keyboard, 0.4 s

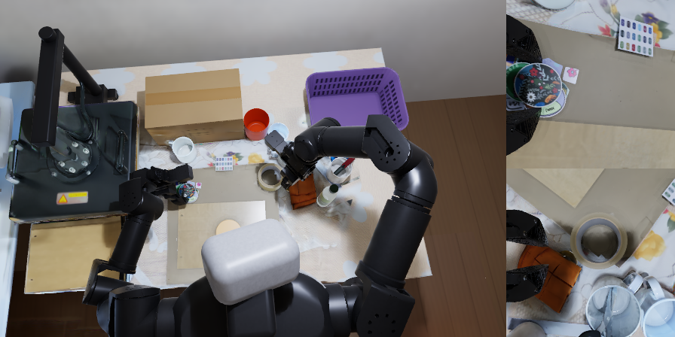R 123 1191 316, -1 100 0, 75 0 66, 24. L -259 1279 307, 34 94 6, 17 0 -99, 60. Camera 1296, -1 96 29, 100 1 0

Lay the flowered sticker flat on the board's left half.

R> x1 L> r20 x5
